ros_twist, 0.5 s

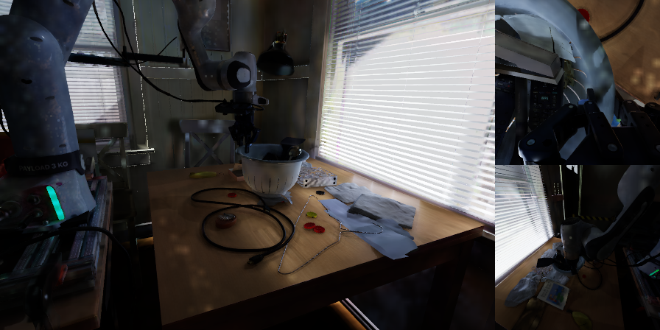R 564 223 154, 0 1 -100, -52 86 1, 25. Camera 154 -671 373, 41 87 -28, 90 -43 1

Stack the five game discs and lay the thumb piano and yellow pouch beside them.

twist: {linear: {x: 0.003, y: -0.002, z: -0.002}, angular: {x: -0.01, y: 0.00, z: 0.00}}
gripper: {position: 0.048}
